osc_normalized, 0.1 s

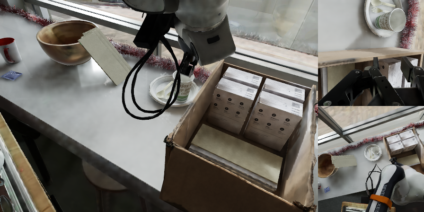R 534 -253 308, 44 32 -84, 80 28 53, 40. Camera 134 -542 603, 52 53 -68, 73 -69 2

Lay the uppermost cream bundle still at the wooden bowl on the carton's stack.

[-0.008, 0.086, 0.013, 0.050, -0.038, 0.020, 0.09]
